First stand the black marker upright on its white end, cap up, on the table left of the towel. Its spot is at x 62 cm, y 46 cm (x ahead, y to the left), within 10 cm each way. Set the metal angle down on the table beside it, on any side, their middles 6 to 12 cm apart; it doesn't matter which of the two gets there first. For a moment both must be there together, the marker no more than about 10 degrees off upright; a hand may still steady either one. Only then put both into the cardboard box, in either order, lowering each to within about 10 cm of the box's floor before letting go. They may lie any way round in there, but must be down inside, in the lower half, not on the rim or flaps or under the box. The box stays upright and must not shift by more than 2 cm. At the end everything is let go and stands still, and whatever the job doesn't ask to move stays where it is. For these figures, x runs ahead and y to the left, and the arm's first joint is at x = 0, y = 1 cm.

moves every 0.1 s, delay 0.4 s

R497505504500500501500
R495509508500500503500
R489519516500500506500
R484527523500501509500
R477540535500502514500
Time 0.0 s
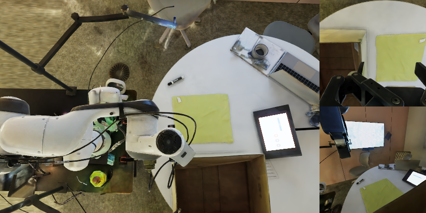C580 R514737251510599499498501600085e388659258

R471549543500502517500
R467556549500502519476
R465559550500503521476
R464560551500503521479
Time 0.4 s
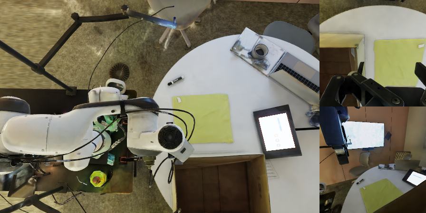C580 R511743255505600499497501600085e390659258

R465560550500503522488
R466560550500503522500
R466560550500503522500
R467560551500503522500
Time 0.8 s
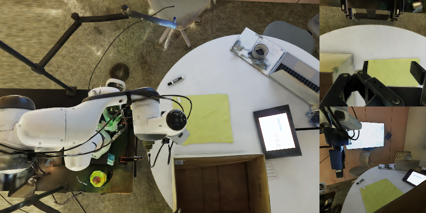C580 R501760270487599499497501600069e397657259

R469561552500504521500
R472560552500504521500
R474559553500504520500
R480551547500503518500
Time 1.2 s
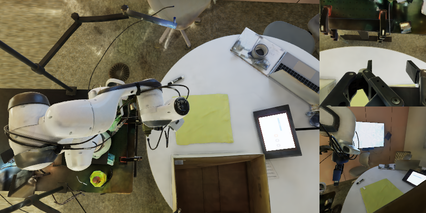C580 R490778285466594499498500600061e412656261

R484544542500503516500
R490533533500503512500
R495525526500503509500
R500513518500503505500
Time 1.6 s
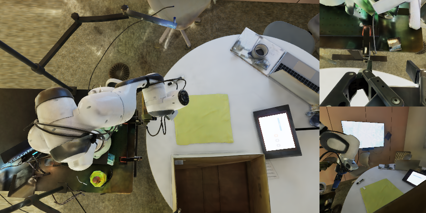C580 R478796299447585499499500600061e431659265

R502505512500503503500
R504500508499503501500
R503497507
R503496506
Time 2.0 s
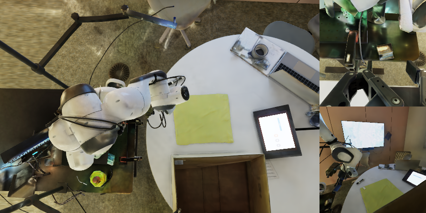C580 R473807307437578500499500600061e446664269

R502496505
R501497504
R500498502
R499498501
